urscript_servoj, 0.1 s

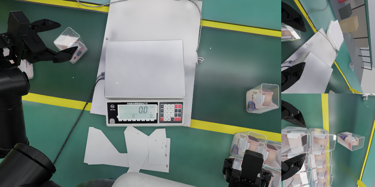R joints 94 -107 -49 -143 -96 11 -74, 307 -270 117, 54 -19 -82, 17 -93 33, 82. L joints 12 16 46 -133 -17 55 -81, 375 441 235, 75 -32 -58, -38 -92 0, 92. Camera 177 69 1008, 18 10 -98, 49 -87 0
servoj([1.6467, -1.8696, -0.8575, -2.4982, -1.6777, 0.1898, -1.2953]) # right
rq_move(28) # right
servoj([0.2147, 0.2711, 0.7957, -2.3170, -0.3004, 0.9666, -1.4073]) # left
rq_move(0) # left

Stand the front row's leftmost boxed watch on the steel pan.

servoj([1.6229, -1.8059, -0.8628, -2.5120, -1.6864, 0.2123, -1.1911]) # right
rq_move(29) # right
